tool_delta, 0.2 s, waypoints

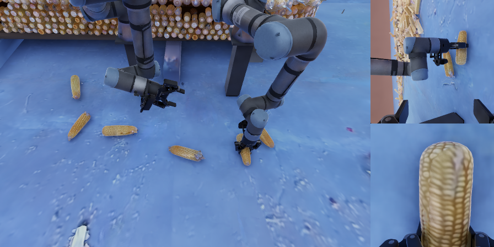R 342 1038 605, 0 100 1, 100 0 9, 54. L -14 689 669, 90 44 4, -44 90 -2, 88. Camera 1047, 1 79 61, 100 -1 0

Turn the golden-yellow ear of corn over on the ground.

R501500464500500500460 L500500500500500500500
